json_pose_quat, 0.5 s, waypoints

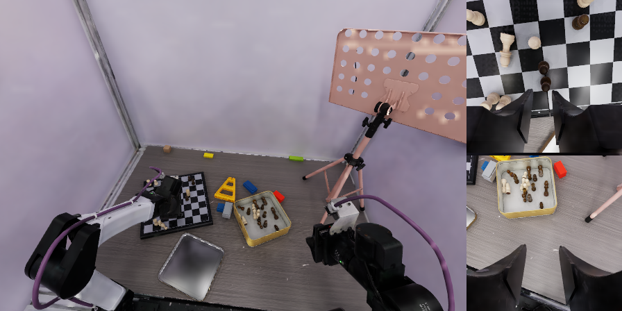R 183 -239 266, 80 29 -52, 34 -94 0, 45. L 328 236 55, 54 12 -84, 21 -98 0, 26. Camera -89 -22 828, 71 5 -71, 9 -100 3
{"right": {"position": [0.183, -0.239, 0.266], "rotation": [0.086, -0.859, -0.152, -0.481], "gripper": 0.045}, "left": {"position": [0.328, 0.236, 0.055], "rotation": [0.032, -0.953, -0.102, -0.284], "gripper": 0.026}}

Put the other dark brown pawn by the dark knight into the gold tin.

{"left": {"position": [0.337, 0.233, 0.043], "rotation": [0.030, -0.953, -0.090, -0.288], "gripper": 0.027}}
